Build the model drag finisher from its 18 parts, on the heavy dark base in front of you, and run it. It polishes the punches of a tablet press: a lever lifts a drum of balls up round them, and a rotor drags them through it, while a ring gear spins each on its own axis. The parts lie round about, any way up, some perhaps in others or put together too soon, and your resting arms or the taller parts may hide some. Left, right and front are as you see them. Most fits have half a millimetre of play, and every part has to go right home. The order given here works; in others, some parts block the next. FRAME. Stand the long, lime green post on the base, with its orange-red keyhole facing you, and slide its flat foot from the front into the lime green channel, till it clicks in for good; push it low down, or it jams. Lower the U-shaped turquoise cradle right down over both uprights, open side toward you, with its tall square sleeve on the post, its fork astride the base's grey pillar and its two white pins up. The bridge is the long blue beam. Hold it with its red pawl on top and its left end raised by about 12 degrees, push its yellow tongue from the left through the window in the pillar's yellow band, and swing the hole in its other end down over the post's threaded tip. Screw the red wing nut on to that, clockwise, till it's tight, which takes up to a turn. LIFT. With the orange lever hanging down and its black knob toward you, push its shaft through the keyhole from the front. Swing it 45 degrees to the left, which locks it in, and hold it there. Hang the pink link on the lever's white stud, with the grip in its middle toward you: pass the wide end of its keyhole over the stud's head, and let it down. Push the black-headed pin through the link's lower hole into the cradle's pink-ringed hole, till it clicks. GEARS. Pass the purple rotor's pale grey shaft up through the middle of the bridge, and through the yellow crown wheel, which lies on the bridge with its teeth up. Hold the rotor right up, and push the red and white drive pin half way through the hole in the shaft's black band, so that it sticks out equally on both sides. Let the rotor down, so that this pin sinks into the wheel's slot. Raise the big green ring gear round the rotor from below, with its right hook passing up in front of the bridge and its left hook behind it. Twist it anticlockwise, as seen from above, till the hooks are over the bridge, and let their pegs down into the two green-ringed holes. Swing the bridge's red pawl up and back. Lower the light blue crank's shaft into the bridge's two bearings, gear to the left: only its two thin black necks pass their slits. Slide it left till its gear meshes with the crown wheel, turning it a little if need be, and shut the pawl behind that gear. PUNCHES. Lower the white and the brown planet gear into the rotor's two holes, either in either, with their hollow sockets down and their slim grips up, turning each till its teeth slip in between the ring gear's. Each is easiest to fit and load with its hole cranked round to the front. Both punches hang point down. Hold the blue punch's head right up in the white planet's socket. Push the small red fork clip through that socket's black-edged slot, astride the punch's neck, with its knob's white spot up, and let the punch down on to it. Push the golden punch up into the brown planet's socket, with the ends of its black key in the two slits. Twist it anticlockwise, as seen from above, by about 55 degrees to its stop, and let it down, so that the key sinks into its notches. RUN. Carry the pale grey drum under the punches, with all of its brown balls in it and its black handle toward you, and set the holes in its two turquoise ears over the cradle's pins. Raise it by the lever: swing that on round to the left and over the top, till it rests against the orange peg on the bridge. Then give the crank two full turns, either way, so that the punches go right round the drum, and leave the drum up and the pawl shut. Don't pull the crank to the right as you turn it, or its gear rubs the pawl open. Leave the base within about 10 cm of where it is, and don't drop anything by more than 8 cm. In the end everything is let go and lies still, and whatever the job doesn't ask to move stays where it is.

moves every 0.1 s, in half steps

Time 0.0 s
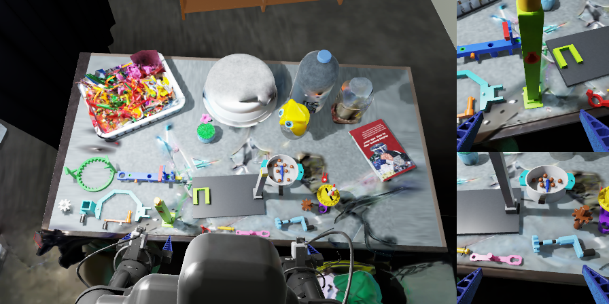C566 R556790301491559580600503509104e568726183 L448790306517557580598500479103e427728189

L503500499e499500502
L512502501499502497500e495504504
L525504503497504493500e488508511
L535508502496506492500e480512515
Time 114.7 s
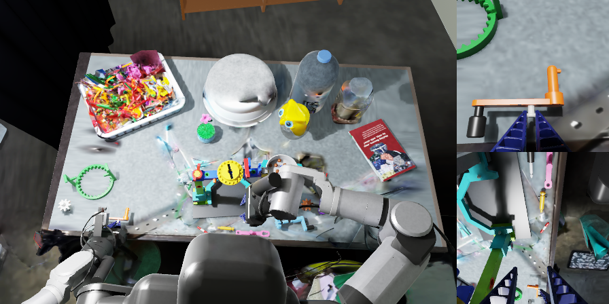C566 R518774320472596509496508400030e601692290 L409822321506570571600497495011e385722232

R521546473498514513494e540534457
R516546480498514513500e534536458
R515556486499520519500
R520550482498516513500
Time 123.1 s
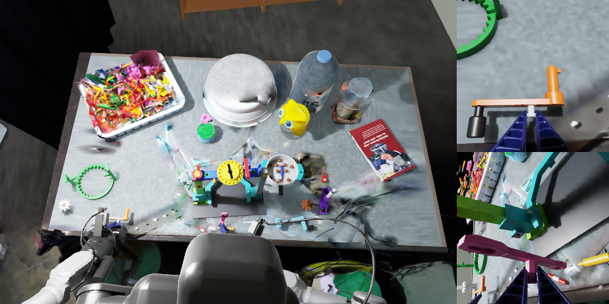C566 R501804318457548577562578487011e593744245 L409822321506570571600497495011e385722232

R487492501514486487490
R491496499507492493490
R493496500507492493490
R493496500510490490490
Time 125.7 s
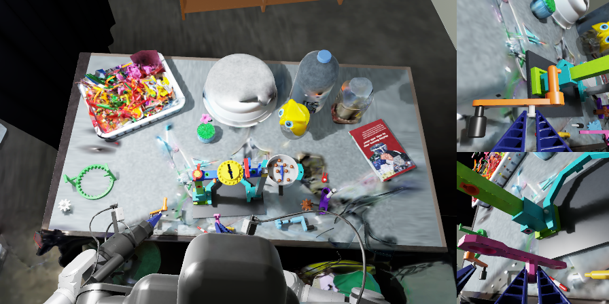C566 R498802318452543576571570505011e593744247 L450806326551542575564423500011e393732228

L559480507502496465490
L559480507502498465490
L558478508499498466490
L559480507499496466490
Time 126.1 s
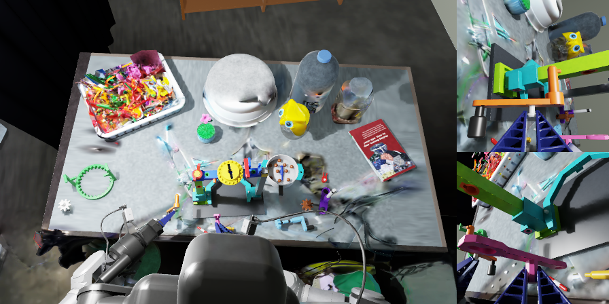C566 R498802318452543576571570505012e593744247 L463801327559527576542409500011e399738228

L559478507501496464490
L557480505499496466490
L553482508500498468490
L547486506499498473490
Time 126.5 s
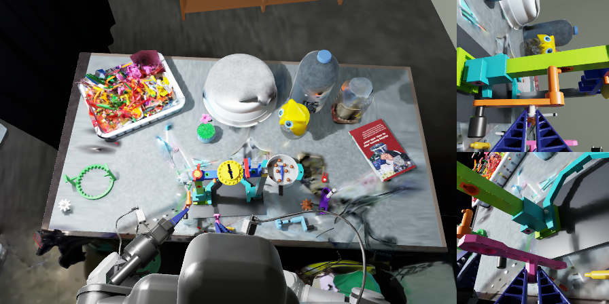C566 R498802318452543576571570505012e593744247 L474796328562513577519402500011e407745229

L535490505500498478490
L522494500499498487490
L516496501500498490490
L519494501501500488490
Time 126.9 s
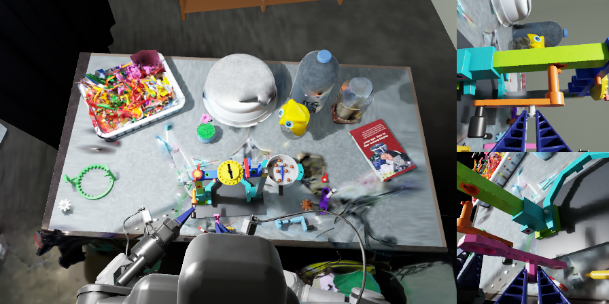C566 R498802318452543576571570505012e593744247 L479795329562506578509400500011e412748229

L519494501501500488490
L515496503498498492490
L513496502498498492490
L512496501500500493490
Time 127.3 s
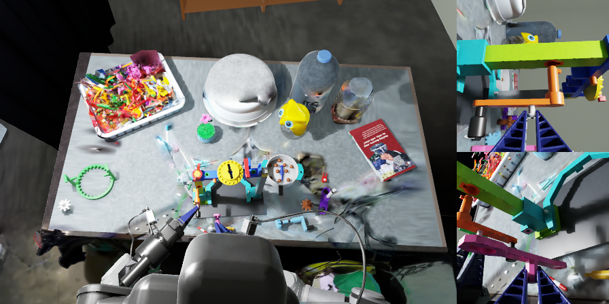C566 R498802318452543576571570505012e593744247 L482794329562502578503400500011e414749230

L512498501500500493490
L511498502499500494490
L512496501499500494490
L506498502
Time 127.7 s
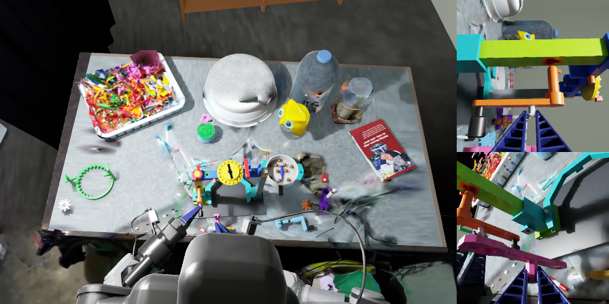C566 R498802318452543576571570505012e593744247 L484793329562500578500400500011e416750231

hold
hold
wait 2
L501500503499498497490
L501502506499496497490
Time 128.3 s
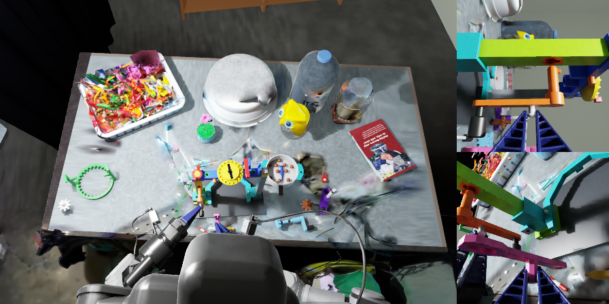C566 R498802318452543576571570505012e593744247 L484793330562499579498400500011e416750231

L499502509
L496500512
L496500512
L496502512
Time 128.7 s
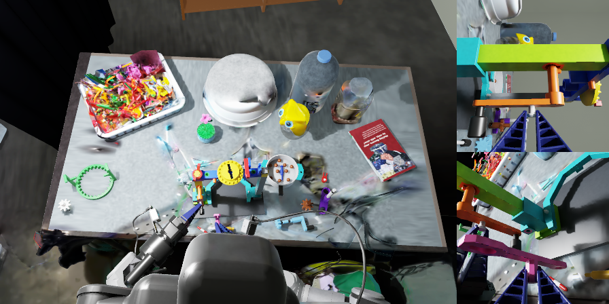C566 R498802318452543576571570505012e593744247 L484793332561499579498400500011e417751232

L496502512
L496500512
L497500508
L499498504
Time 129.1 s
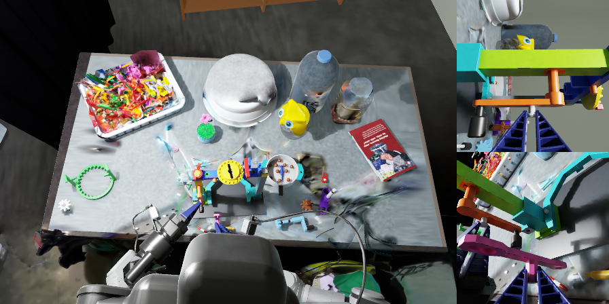C566 R498802318452543576571570505012e593744247 L484793333561499579498400500011e417751234

hold
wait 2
L498498511
L496498519
L497500518
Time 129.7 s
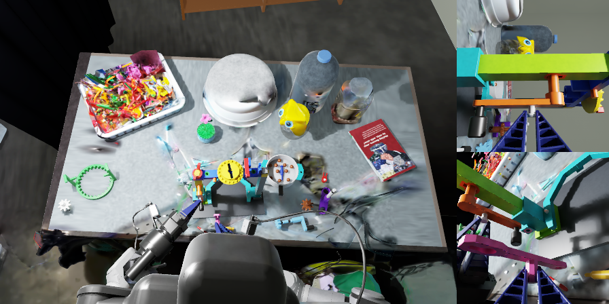C566 R498802318452543576571570505012e593744247 L484793335561499579498400500011e417751235

L498500513
L498498513
L498498513
L498500513
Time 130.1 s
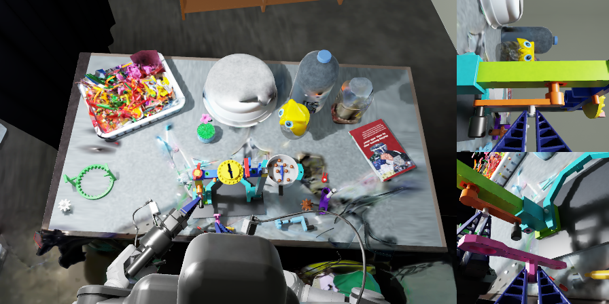C566 R498802318452543576571570505012e593744247 L483793338561499579498400501011e417751237

L498500513
L498498513
L499498509
L499498504
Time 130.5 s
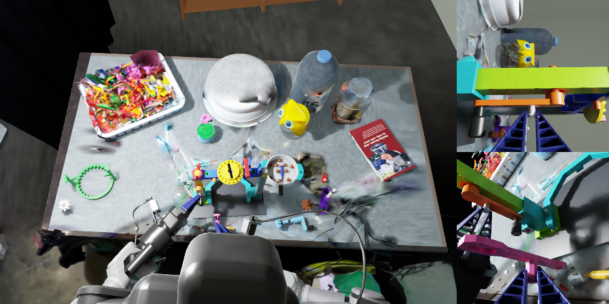C566 R498802318452543576571570505012e593744247 L483793339561499579498400500011e417752239

hold
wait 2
L498498506
L499498509
L498500506
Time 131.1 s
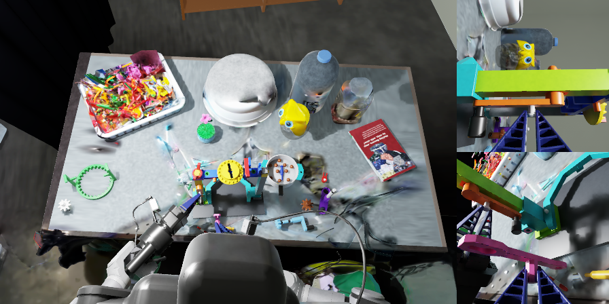C566 R498802318452543576571570505012e593744247 L483793340561499579498400500011e417752239

hold
hold
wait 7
L499498502500498500514
L499498502500498500514
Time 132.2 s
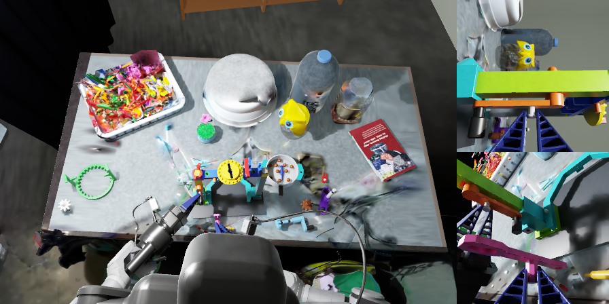C566 R498802318452543576571570505012e593744247 L483793341561499579498400500017e417752239

L499498502500500500511
hold
hold
hold
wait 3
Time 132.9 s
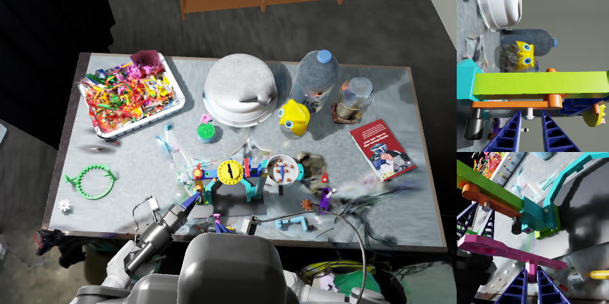C566 R498802318452543576571570505012e593744247 L483793341561499579498400500023e417751239

L486504481499500504500
L473506462500498510500
L478512468500498522500
L493514483500498529500
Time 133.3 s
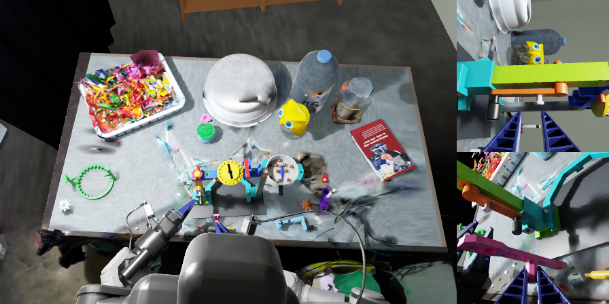C566 R498802318452543576571570505012e593744247 L479796335560507580510400502023e414749233

L500512490500498532506
L500518490500496532506
L501518491499498533500
L505518493497498529500
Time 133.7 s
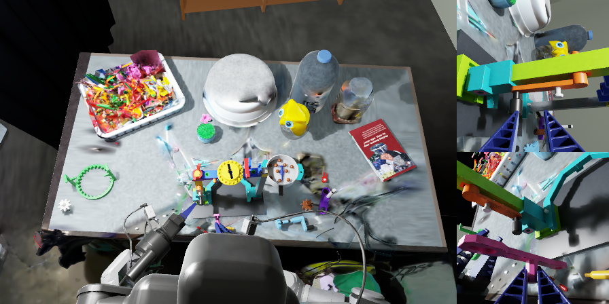C566 R498802318452543576571570505012e593744247 L479801333554522581533406504028e413748228

L506506495500500517500
L507506497500500510500
L507510500499500512500
L507508500499500512500
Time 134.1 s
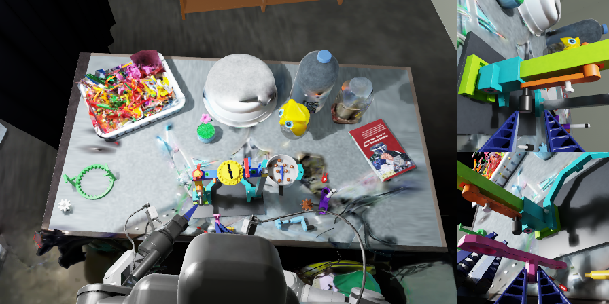C566 R498802318452543576571570505012e593744247 L479803333551529581543410505028e413748227

L507506500500500510500
L507506500502500508500
L507506500
L506504502499500504500
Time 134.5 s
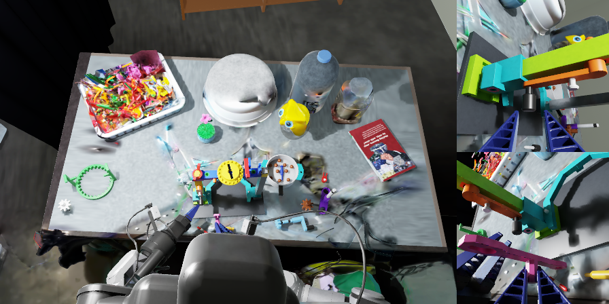C566 R498802318452543576571570505012e593744247 L480805333550531581547412505029e414748227

L503506502498500506500
L503498502
L502496501
hold
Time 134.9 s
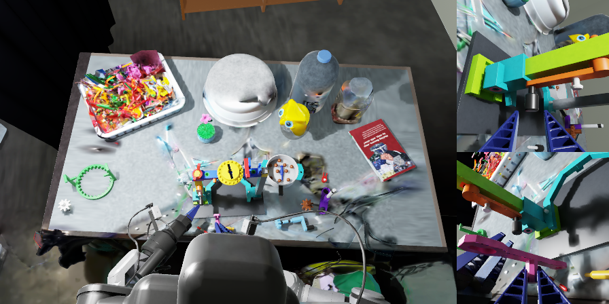C566 R498802318452543576571570505012e593744247 L480805333549533581549413506029e415749228

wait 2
L509504508
L515508517502500501500
L517510521504498501500
L517512521
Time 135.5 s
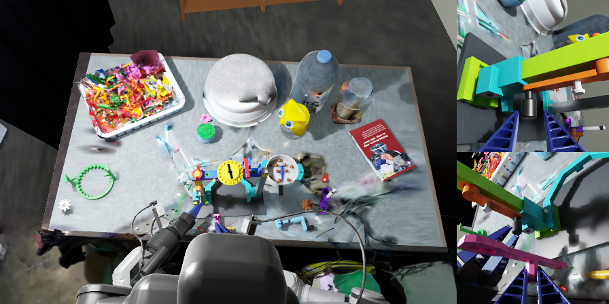C566 R498802318452543576571570505012e593744247 L483807336549531582549413504029e418750229

L508508513500498500479
L501502506500500500479
L500500500500500500489
L500500500500500500493
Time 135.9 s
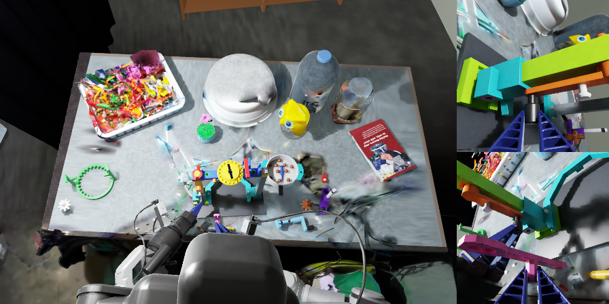C566 R498802318452543576571570505012e593744247 L484807337548531582550413504016e419751230

L502500501500500500493
L502500501500500500493
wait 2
L488498499
L475498497
L465494498
L466492496
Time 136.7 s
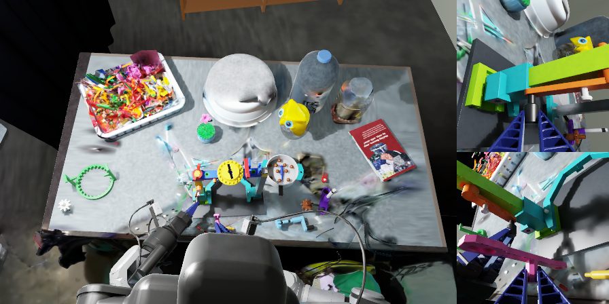C566 R498802318452543576571570505012e593744247 L479807337548532582550413504016e416750230

L468488497
L471486497
L483490500
L484488499
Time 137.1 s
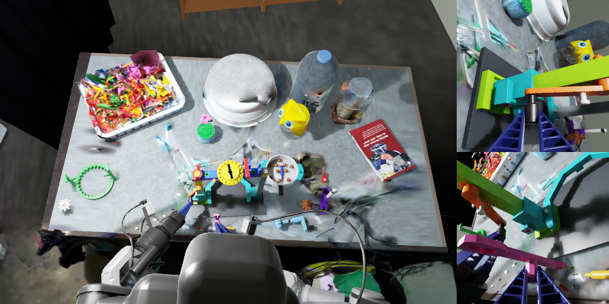C566 R498802318452543576571570505012e593744247 L474805336548532582550413504016e411747229

L477484499
L474478499
L477476499
L487484498
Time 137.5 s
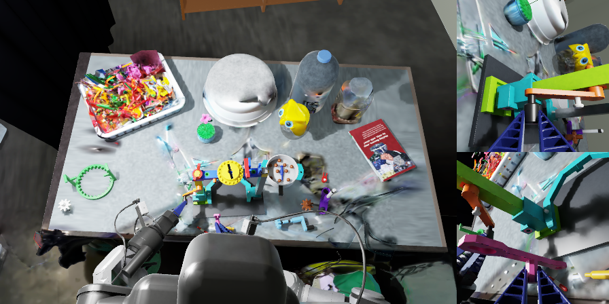C566 R498802318452543576571570505012e592744247 L469802336548532582550414504016e407745229

L497492501
L502496501
L502496501
L502496501
L502496501
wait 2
R476502517
R452506535
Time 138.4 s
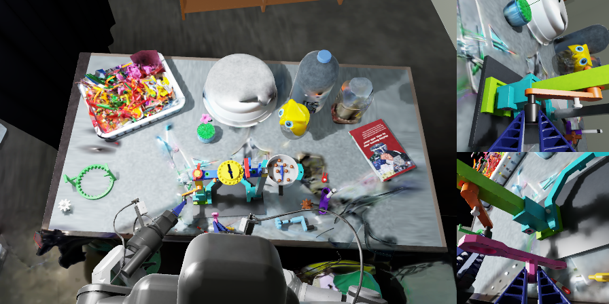C566 R495803321452543576571570505012e590745249 L469801336548532582550413504016e407744228

R457502531
R463504528
R462506530
R462502530
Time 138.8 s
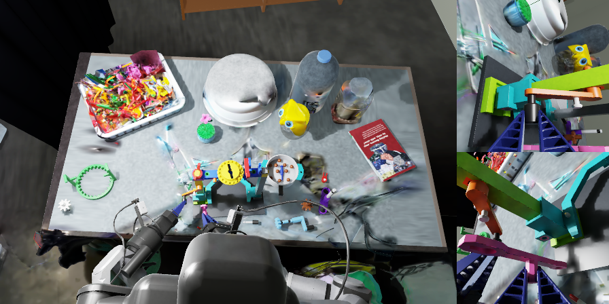C566 R486803327452543576571570505012e582748255 L469801336548532582550413504016e407744228

R476504520
R481502516
R483504517500498500490
R484502516
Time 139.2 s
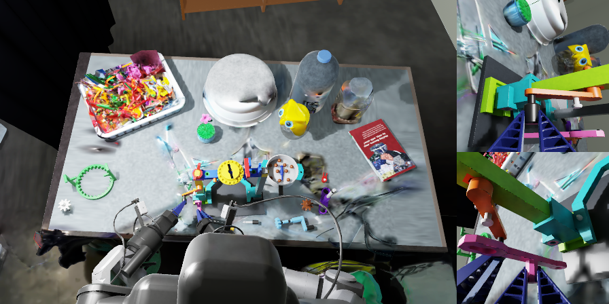C566 R482804330451543576571570506012e578749258 L469801336548532582550413504016e407744228

R488502514e486504503
R489500509
R493502507
R493502507
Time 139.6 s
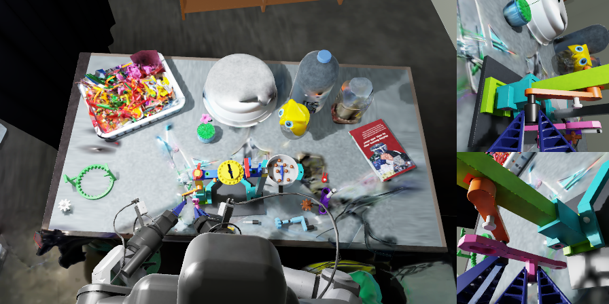C566 R479804332451543576571570506012e575750259 L469801336548532582550413504016e407744228

R493500510
R495500507
R497500505
R498500506
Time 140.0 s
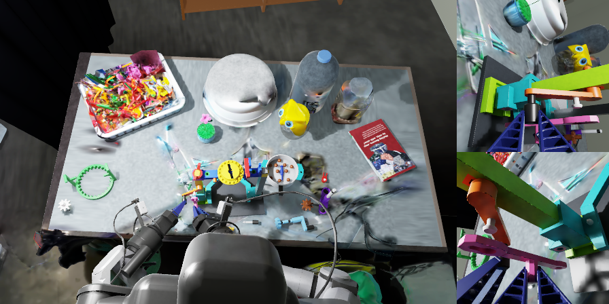C566 R478804333451543576571570506012e574750260 L469801336548532582550413504016e407744228

R499500504
hold
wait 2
R499498504
R500498507
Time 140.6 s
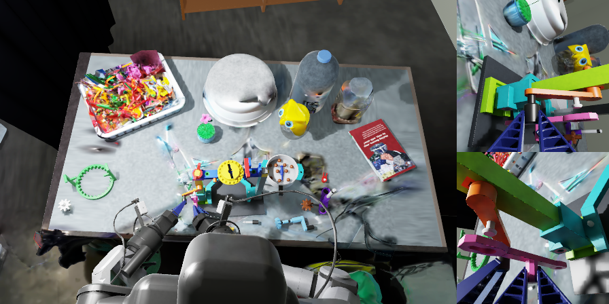C566 R478804334451543576571570506012e574750260 L469801336548532582550413504016e407744228

R499498509
R499498509
R500498510
R499498512
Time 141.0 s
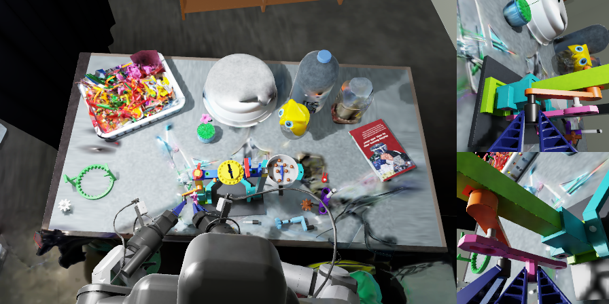C566 R478804335451543576571570506012e574749262 L469801336548532582550413504016e407744228

R499500512
R499498512
R500498510
R500498510
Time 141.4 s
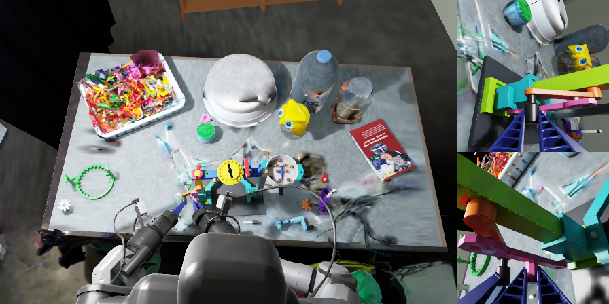C566 R478804337451543576571570506012e573749263 L469801336548532582550413504016e407744228

R500500507
hold
hold
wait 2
R500504500
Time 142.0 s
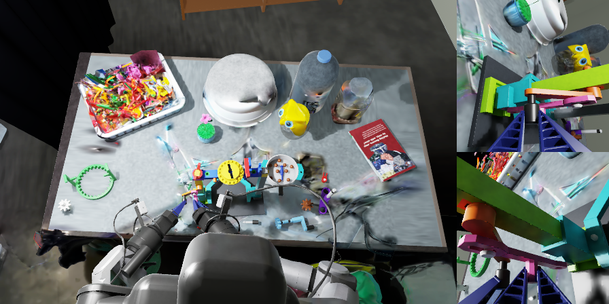C566 R478804338451543576571570506012e573749263 L469801336548532582550413504016e407744228

R500508500
R501510498
R503512499
R503512499
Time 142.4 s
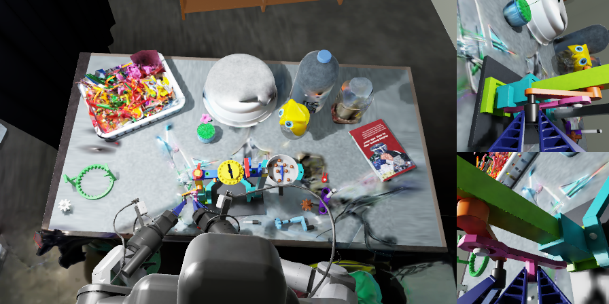C566 R478805338451543576571570506012e573749263 L469801336548532582550413504016e407744228

R503512499
R501508498
hold
hold
